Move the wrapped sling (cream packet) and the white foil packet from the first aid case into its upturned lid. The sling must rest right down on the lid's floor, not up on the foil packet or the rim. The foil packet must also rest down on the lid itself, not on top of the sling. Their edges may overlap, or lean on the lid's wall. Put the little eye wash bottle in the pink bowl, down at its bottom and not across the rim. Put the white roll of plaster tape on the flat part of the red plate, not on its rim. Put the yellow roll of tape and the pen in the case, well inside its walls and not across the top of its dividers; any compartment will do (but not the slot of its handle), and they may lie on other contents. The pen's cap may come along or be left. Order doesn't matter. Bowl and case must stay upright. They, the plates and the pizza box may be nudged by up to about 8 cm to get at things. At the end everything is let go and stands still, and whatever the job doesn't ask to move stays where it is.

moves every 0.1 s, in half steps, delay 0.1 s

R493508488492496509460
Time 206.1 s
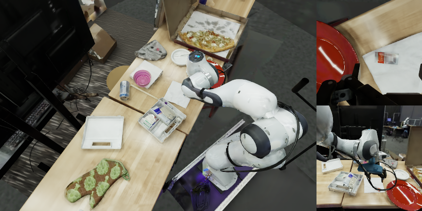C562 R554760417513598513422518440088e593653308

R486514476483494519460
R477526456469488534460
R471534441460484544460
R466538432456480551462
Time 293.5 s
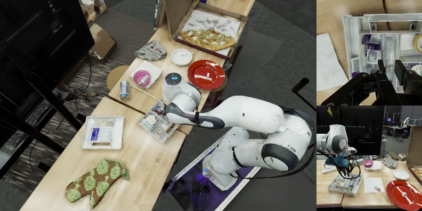C562 R516758376501600504433504425023e605656302

R494488478489492502500
R494488478489492502500
R493486483492494502500
R495488491
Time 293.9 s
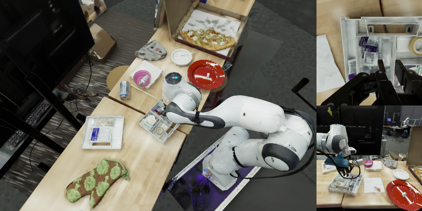C562 R516757374501600501435501424023e606656302

R497492495
hold
hold
hold
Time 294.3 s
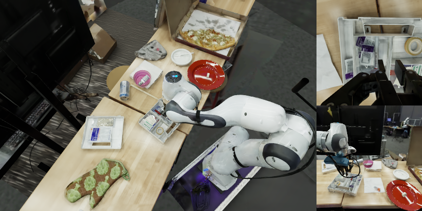C562 R515756373500600500436500423023e606656303

hold
hold
hold
hold
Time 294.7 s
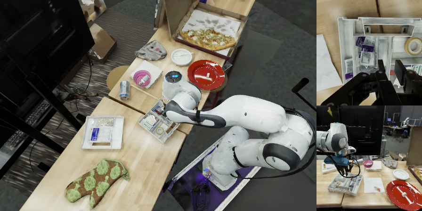C562 R515756373500600500436500423023e606656303

hold
hold
hold
hold
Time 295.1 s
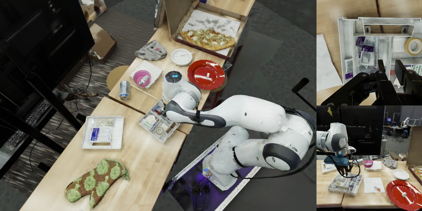C562 R515756373500600500436500423023e606656303

hold
hold
hold
hold
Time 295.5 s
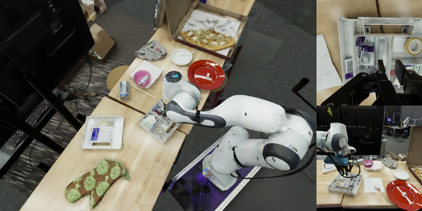C562 R515756373500600500436500423023e606656303

done
